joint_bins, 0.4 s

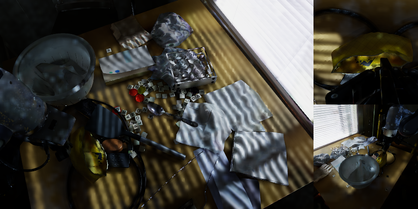R joints -9 2 1 -148 -3 154 17, 450 -65 135, 3 -3 -100, 36 93 -1, 0. Camera 465 -397 768, 34 31 -89, 64 -77 -3

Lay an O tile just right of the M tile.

128 186 126 214 128 101 160 0
